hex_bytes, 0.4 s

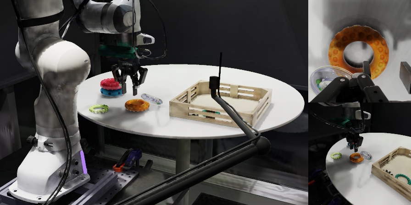R -87 445 1416, 1 100 -1, -89 1 46, 41. Camera 503, 0 32 95, 100 0 0

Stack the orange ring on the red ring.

7FC7FF80380080080087D
